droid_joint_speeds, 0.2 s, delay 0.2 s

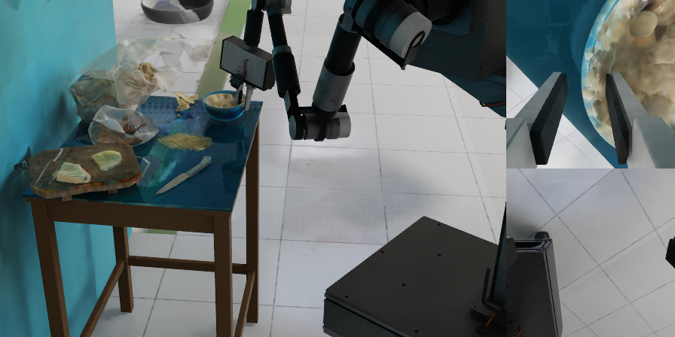R joints 119 -75 -85 -105 15 135 -1, 454 -411 32, -2 0 -100, -1 -100 0, 82. L joints -114 -102 123 -101 3 120 -125, 590 210 55, 17 0 -99, 99 3 17, 20. Torso joints 475. Base. Head 32 43. Camera -715 1651 895, 58 -66 -47, -75 -66 0

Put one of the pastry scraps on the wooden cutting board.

[0.00, 0.00, 0.00, 0.00, 0.00, 0.00, 0.00, 0.00, -0.09, -0.01, -0.02, 0.01, -0.06, 0.14, 0.02, 0.26, 0.000, 0.000, 0.000, 0.00, 0.00, 0.00]
